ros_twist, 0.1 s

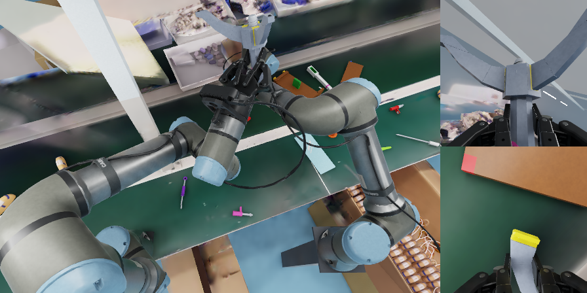R 764 -87 29, 0 0 -100, 48 88 0, 31. L 384 -43 593, 87 -38 32, -48 -80 36, 32. Camera -80 39 1008, 46 1 -89, -1 -100 -2

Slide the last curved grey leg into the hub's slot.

right_twist: {linear: {x: 0.000, y: 0.000, z: 0.000}, angular: {x: 0.00, y: 0.00, z: 0.00}}
right_gripper: {position: 0.000}
left_twist: {linear: {x: 0.071, y: 0.044, z: -0.045}, angular: {x: -0.20, y: 0.05, z: 0.19}}
left_gripper: {position: 0.000}
